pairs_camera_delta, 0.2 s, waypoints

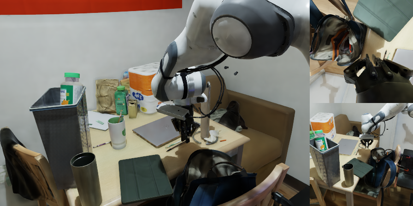R 129 155 900, 8 93 35, -69 -20 69, 20. Camera 612, -4 -93 -37

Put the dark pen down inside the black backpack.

position x=-39 y=+10 z=+79 rotation rx=+11.1 ry=+6.7 rz=-9.5 grip=+1
